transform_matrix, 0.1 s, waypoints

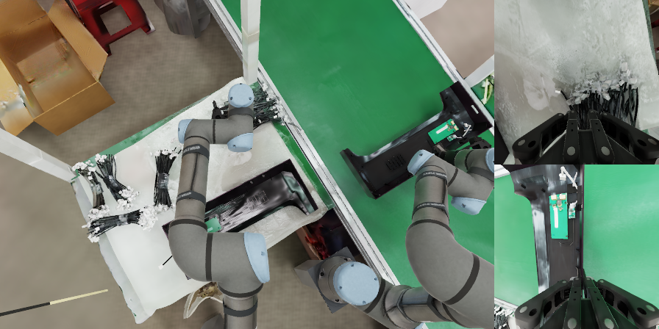R 183 -743 86, 28 2 -96, -96 -2 -28, 4. L 629 -247 17, 0 0 -100, 96 -27 0, 18. Camera 216 -30 1421, 20 -11 -97, -49 -87 0
right matrix: 0.025 -0.960 0.278 0.183 -1.000 -0.021 0.016 -0.743 -0.009 -0.278 -0.961 0.086; gripper: 0.004
left matrix: 0.271 0.963 -0.001 0.629 0.963 -0.271 -0.003 -0.247 -0.003 0.000 -1.000 0.017; gripper: 0.018

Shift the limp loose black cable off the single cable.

right matrix: -0.050 -0.957 0.287 0.099 -0.999 0.049 -0.010 -0.735 -0.004 -0.287 -0.958 0.076; gripper: 0.000
left matrix: 0.273 0.962 -0.002 0.627 0.962 -0.273 0.003 -0.247 0.003 -0.003 -1.000 0.014; gripper: 0.000
